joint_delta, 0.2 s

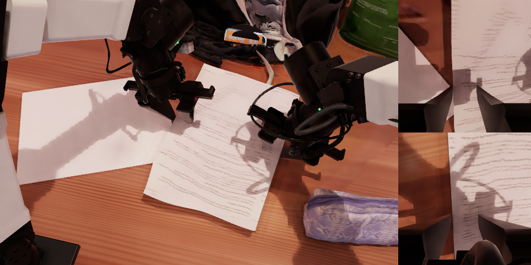R joints 36 105 66 -38 -10 46, 273 -57 45, 6 29 -96, 18 94 29, 36. L joints -22 109 73 -50 17 -17, 303 122 47, -6 -30 -95, -15 -94 31, 37. Camera -47 12 625, 49 11 -87, 21 -98 0

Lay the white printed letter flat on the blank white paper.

R501494502505484500499 L498495503495521501499
